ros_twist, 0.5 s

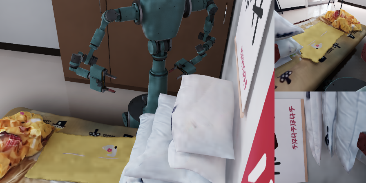R 558 -532 712, 75 65 -10, -5 -9 -99, 86. L 276 18 500, 13 -94 -32, -98 -17 8, 86. Base. Head 0 43. Camera 1893 -916 1610, -77 30 -56, 37 93 0

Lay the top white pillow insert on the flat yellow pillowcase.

right_twist: {linear: {x: 0.000, y: 0.000, z: 0.000}, angular: {x: 0.00, y: 0.00, z: 0.00}}
right_gripper: {position: 0.086}
left_twist: {linear: {x: 0.000, y: 0.000, z: 0.000}, angular: {x: 0.00, y: 0.00, z: 0.00}}
left_gripper: {position: 0.086}
cmd_vel: {linear: {x: 0.034, y: 0.004}, angular: {z: 0.101}}
head: {pan: 0.00, tilt: 0.00}
